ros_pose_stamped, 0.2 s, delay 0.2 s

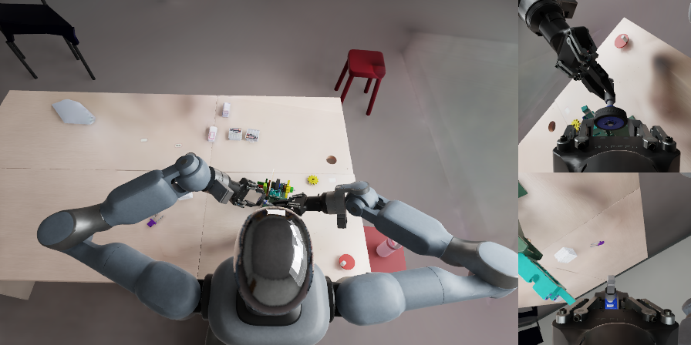R 323 -22 308, 11 92 -37, -85 28 45, 15. L 340 23 322, 14 -63 -77, -65 53 -55, 47. Camera -116 27 1247, 52 0 -85, 2 -100 1
right_pose: {position: {x: 0.3229, y: -0.0221, z: 0.3077}, orientation: {x: -0.379, y: 0.736, z: 0.466, w: 0.312}}
right_gripper: {position: 0.0154}
left_pose: {position: {x: 0.3404, y: 0.0230, z: 0.3220}, orientation: {x: 0.350, y: -0.873, z: 0.336, w: 0.055}}
left_gripper: {position: 0.0474}

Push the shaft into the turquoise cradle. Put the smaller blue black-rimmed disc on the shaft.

right_pose: {position: {x: 0.3230, y: -0.0220, z: 0.3078}, orientation: {x: -0.380, y: 0.736, z: 0.466, w: 0.312}}
right_gripper: {position: 0.0000}
left_pose: {position: {x: 0.3368, y: 0.0162, z: 0.3189}, orientation: {x: 0.349, y: -0.873, z: 0.336, w: 0.058}}
left_gripper: {position: 0.0026}
